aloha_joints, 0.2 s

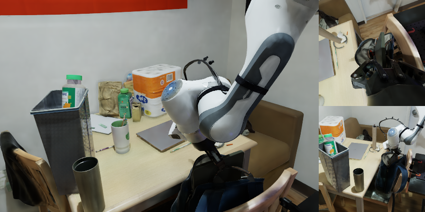R joints 77 -1 -60 -150 -43 129 -23, 382 15 155, -2 -53 -85, -95 26 -15, 40. Camera -45 495 612, 79 -48 -37, -53 -85 -4
[1.343, -0.019, -1.045, -2.611, -0.745, 2.256, -0.403, 0.45]

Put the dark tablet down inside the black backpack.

[1.345, -0.024, -1.043, -2.606, -0.748, 2.253, -0.397, 0.50]
